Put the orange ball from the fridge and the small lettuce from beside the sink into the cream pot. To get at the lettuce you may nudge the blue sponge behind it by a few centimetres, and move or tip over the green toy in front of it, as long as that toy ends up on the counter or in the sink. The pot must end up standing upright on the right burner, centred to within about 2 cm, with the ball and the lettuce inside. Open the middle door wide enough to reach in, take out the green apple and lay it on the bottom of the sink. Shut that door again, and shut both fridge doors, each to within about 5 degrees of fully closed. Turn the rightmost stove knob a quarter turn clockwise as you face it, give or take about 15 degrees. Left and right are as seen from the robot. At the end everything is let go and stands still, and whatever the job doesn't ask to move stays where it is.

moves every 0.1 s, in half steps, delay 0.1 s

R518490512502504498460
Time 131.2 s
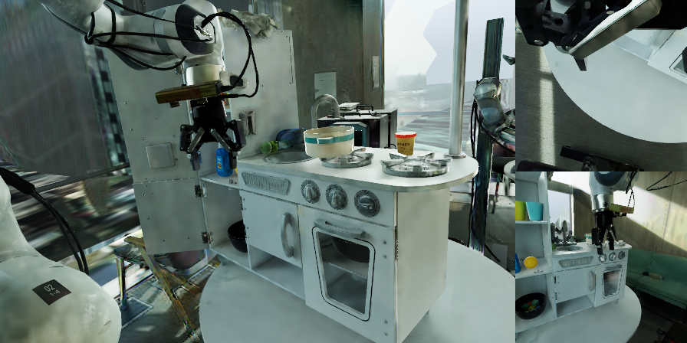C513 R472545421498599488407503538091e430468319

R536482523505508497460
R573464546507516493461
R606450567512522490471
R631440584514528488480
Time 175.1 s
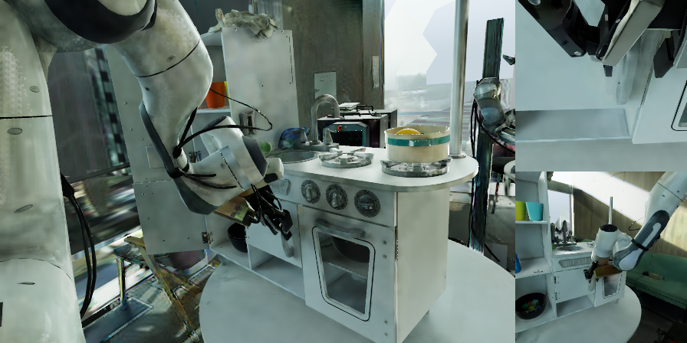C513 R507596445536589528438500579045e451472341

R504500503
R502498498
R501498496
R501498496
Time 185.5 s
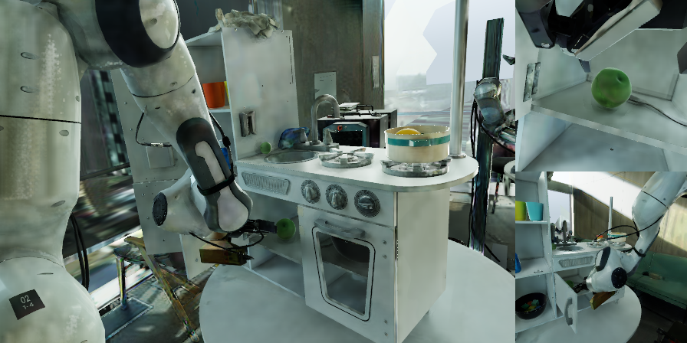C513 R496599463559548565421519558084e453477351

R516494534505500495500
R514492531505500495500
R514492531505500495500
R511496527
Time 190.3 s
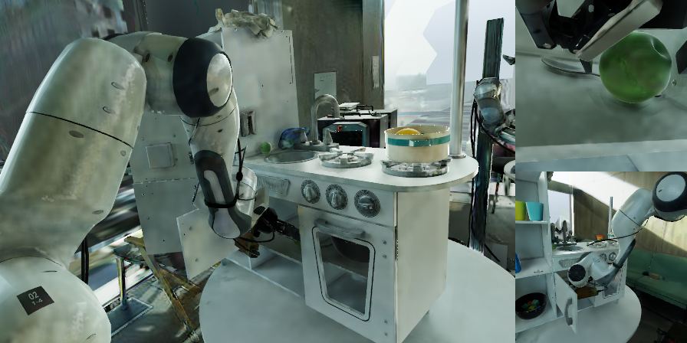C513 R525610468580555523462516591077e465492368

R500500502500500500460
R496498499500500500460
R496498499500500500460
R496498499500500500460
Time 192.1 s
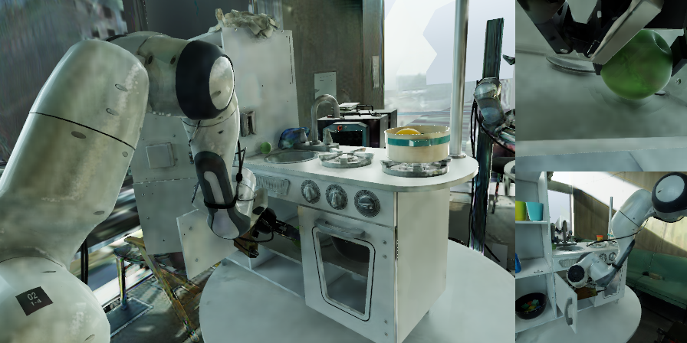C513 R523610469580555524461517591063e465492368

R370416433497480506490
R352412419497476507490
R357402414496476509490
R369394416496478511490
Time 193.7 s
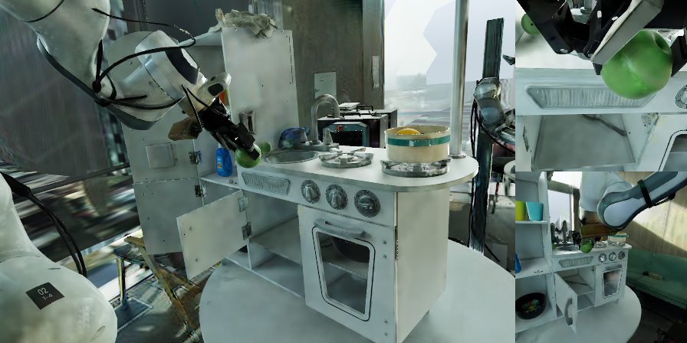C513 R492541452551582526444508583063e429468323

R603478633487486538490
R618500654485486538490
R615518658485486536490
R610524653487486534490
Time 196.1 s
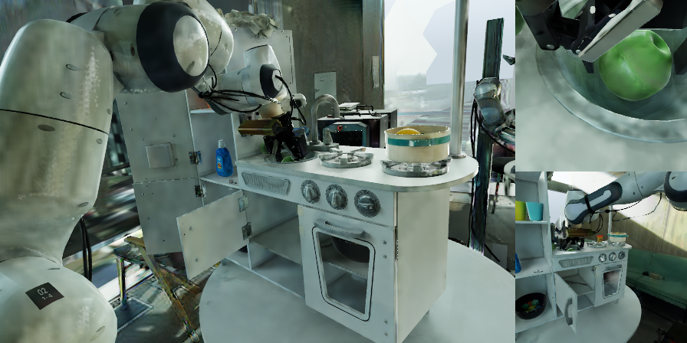C513 R520562483520596518433500574078e459484362

hold
hold
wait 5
R493472495
R488448490
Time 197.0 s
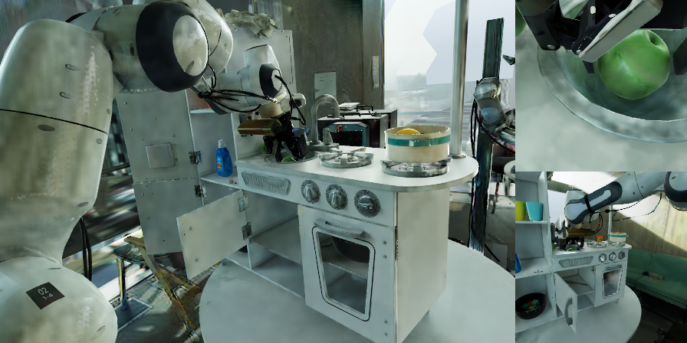C513 R520561483520596518433500574078e459484361

R474408477500502500500
R460380464500504500500
R433390443501512496500
R412412426501522494500
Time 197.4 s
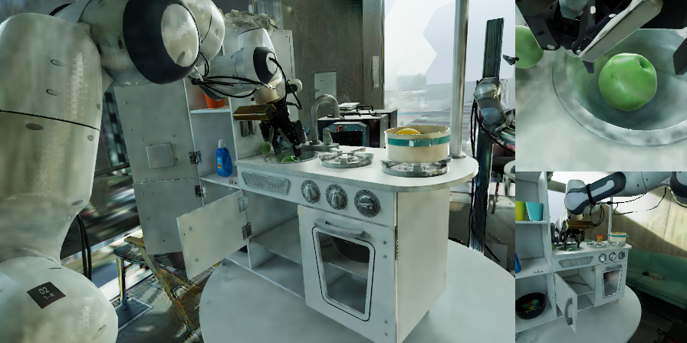C513 R517549481521596519434500575078e456481358

R380452402504534491500
R361484382505544485500
R349512382504552480460
R345528394506556477460
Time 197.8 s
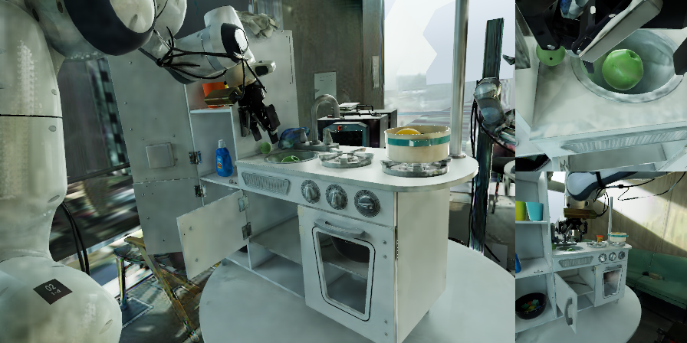C513 R500538471527595517447499585077e446473346

R349548427507558475460
R359562457505560474460
R369576492502562476460
R374584521502564478460
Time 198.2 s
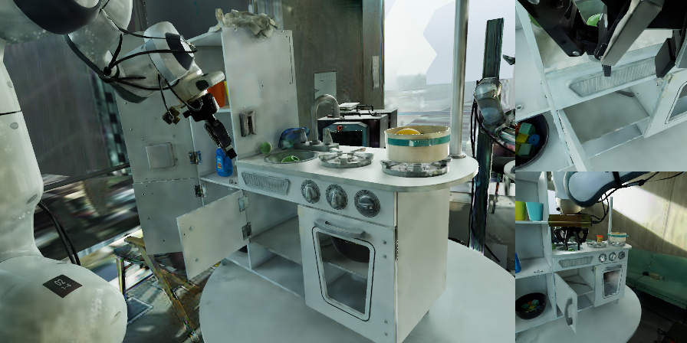C513 R475544461540591510474501597043e436470338

R373590547502566478463
R372594565502568478472
R387602570502562480482
R403612571501554484491
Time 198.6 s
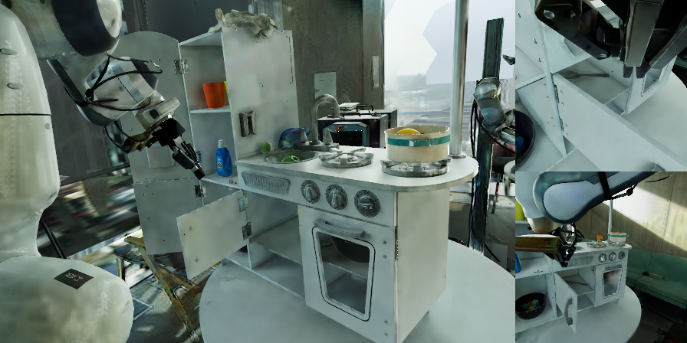C513 R454557463551586495506502600005e435474349

R447634555502538490500
R480648539501526492500
R518634514501514494500
R537614497503504496500
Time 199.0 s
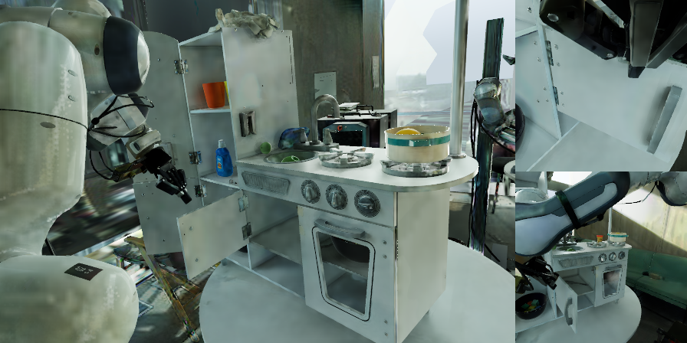C513 R444576467553583484525502597000e436482366

R548576483504496499500
R555544470506492499500
R568518454506478499500
R581504440507466497500
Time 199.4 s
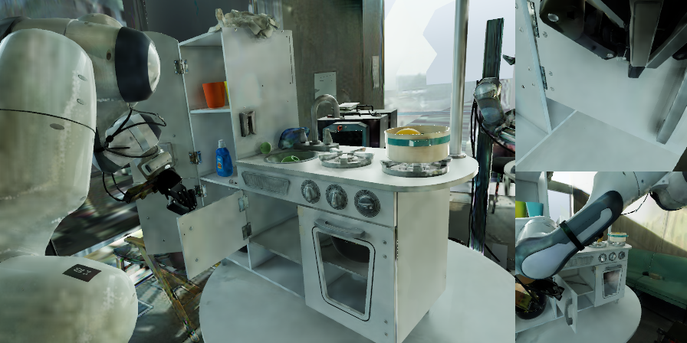C513 R450589465553583483526503597000e438484368

R598494431506448499500
R612490425504436501500
R625488432504430503500
R629488441501426504500
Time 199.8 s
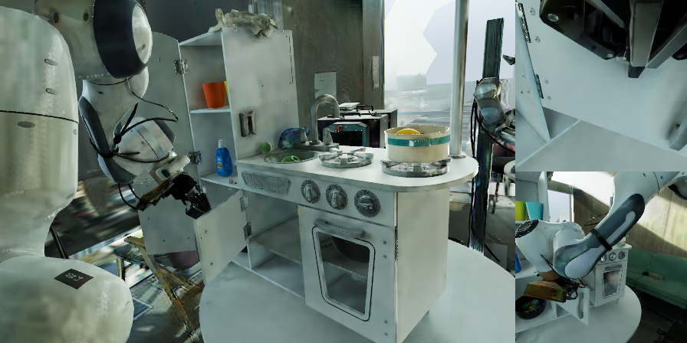C513 R464591458554584496505501600000e440477357

R629490461501424506500
R626492479499424506500
R618494502499426506500
R610496521497428506500
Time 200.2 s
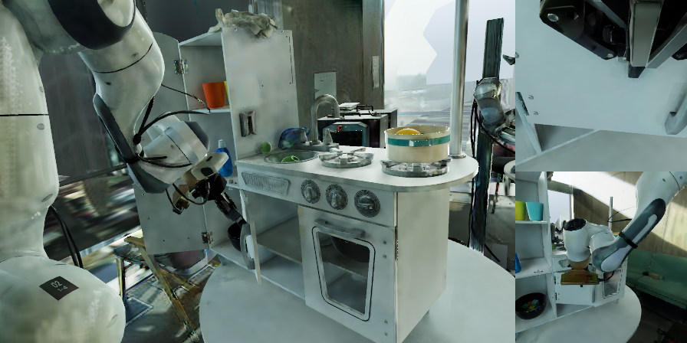C513 R484590453548587514472500596000e442472345

R585498532497438504500
R564500540497450504500
R537504542497462504500
R524506543497470504500
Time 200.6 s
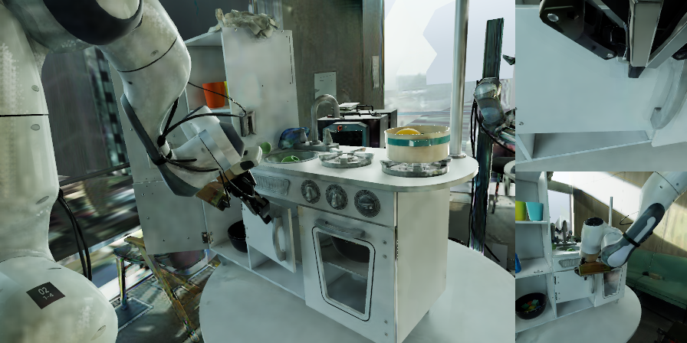C513 R499588455541588525447500585000e446472343

R512506535500478502500
R507506528500486502500
R502506523502490502500
R500506520502492500500
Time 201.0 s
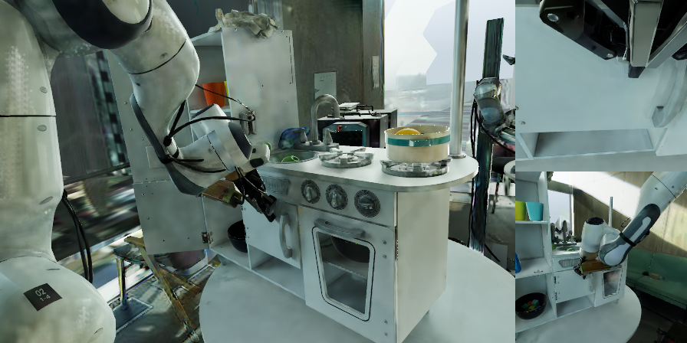C513 R501589457538588527441501581000e448473345

R501506518502492500500
R501506518502492500500
R501506514500494500500
R500504510
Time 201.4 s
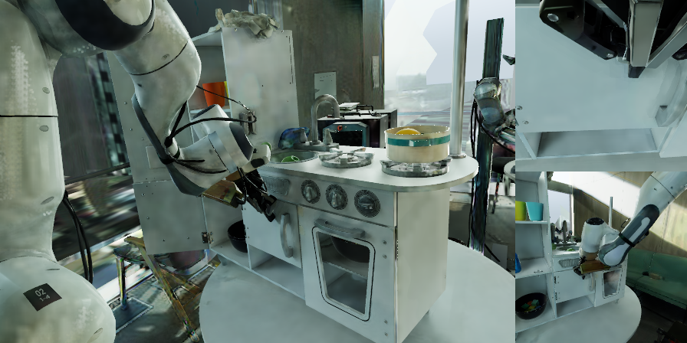C513 R501589459537588528439500579000e448473345

R499502508
R501498504
R504496503
R504496503
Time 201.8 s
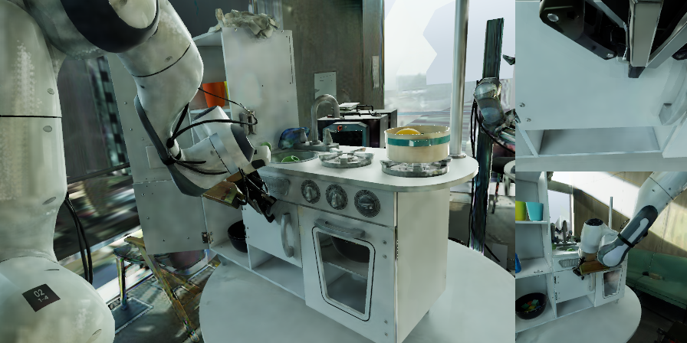C513 R501590459536589528438500579000e449474346

R504496503
R504496503
R478492498
R455486492
R414484504498490498530
R382486512497484495530
R360492541494470491528
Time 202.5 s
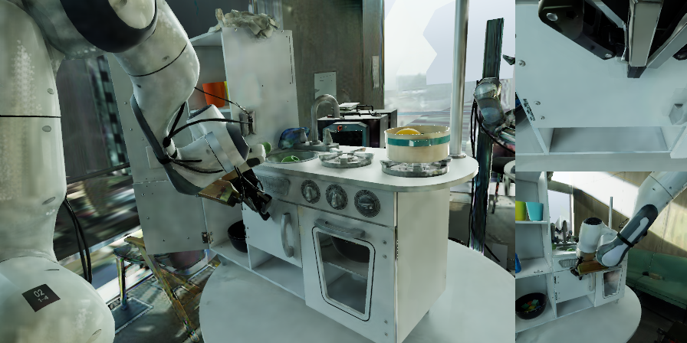C513 R495588463535588531435500576007e448474346

R354498560488462486519
R359502579487456481510
R366506597485452481500
R368512607486450477500
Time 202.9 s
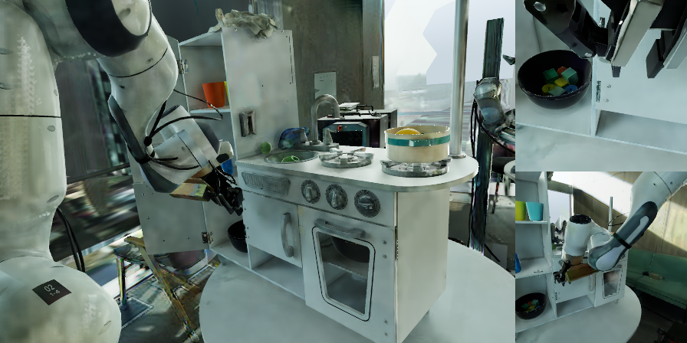C513 R473586473533587536420505560031e445474349

R369516610487448473500
R366514609488450465500
R360510606491450460500
R355504599495452450500
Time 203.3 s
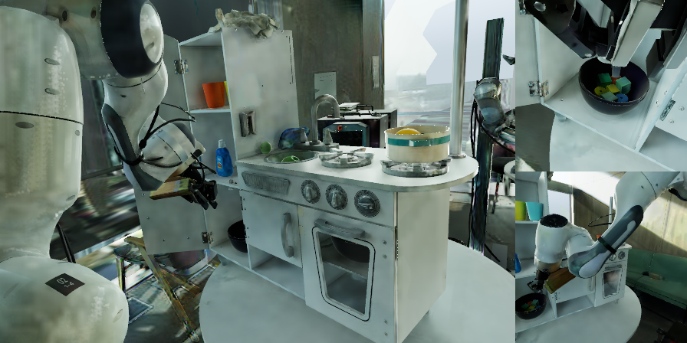C513 R452586490534584542409518536031e443479360

R352498594501454443500
R354492582506458436500
R355488577510464435500
R363484568517468432500
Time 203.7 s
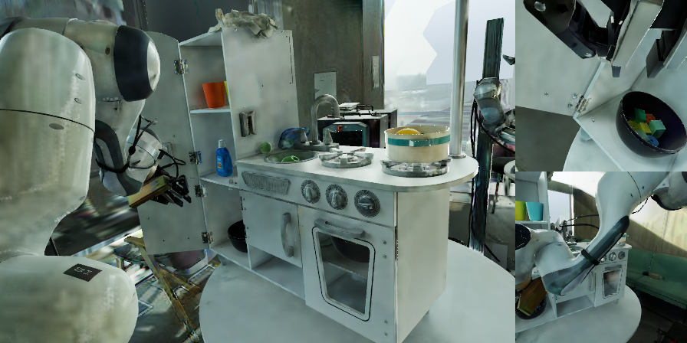C513 R429585503543573553411544511031e437486370

R368482563521470433500
R371480557523470431500
R372478555523470433500
R370476555525470433500
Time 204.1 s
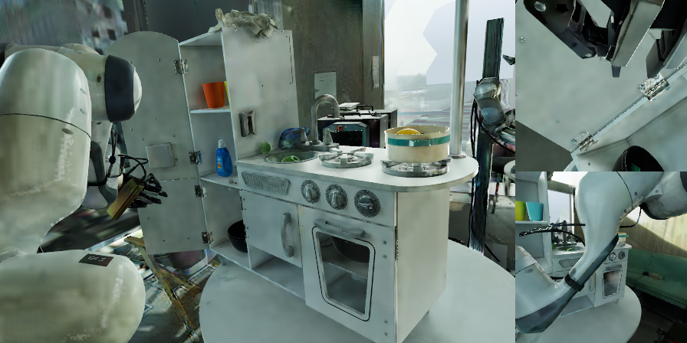C513 R408583512553552567430571500031e425493378

R368474554525470431500
R368472554525468429500
R364472554524468429500
R367472567521470431500
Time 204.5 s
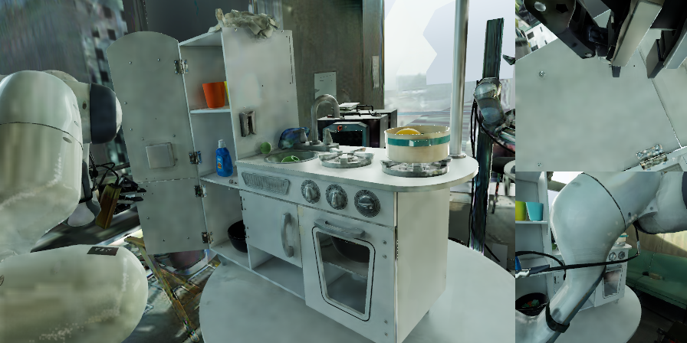C513 R389580520553526581457590499031e413502383

R371470578517472432500
R399474603509480443500
R422478622503488452500
R454484624501494464500
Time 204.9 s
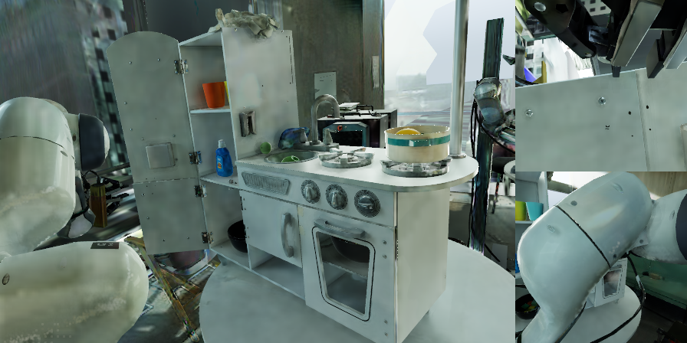C513 R373577531546506589486599500031e404516387

R471490621499494473500
R484496595501496484500
R490500573504496491500
R486500544505496497500
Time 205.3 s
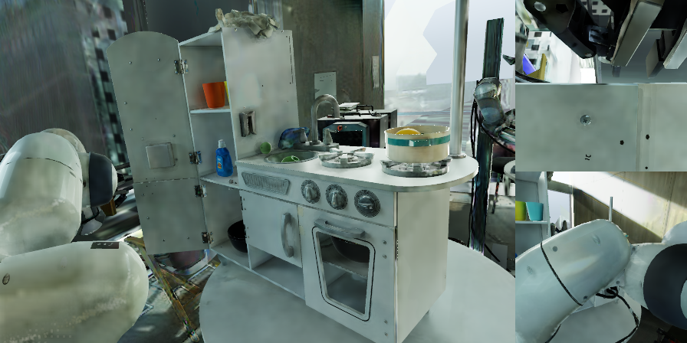C513 R373575546546502589499600498031e401534393

R478500522504496499500
R470498507
R465496500
R464496495
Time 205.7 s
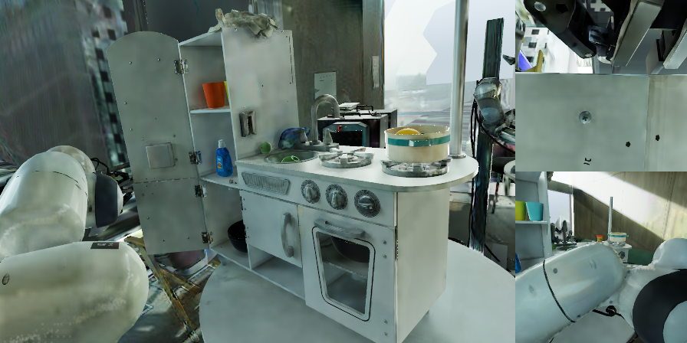C513 R375576551547501589500600499031e401544394

R464498495
R471500494
R482500497
R494502499
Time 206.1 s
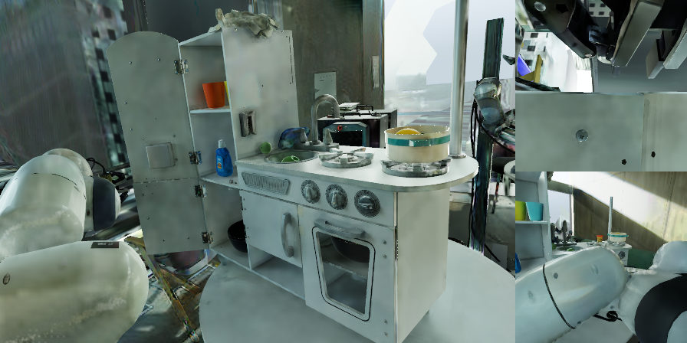C513 R371575551545500589500600500031e400545394

hold
R506500501
R506500501
hold
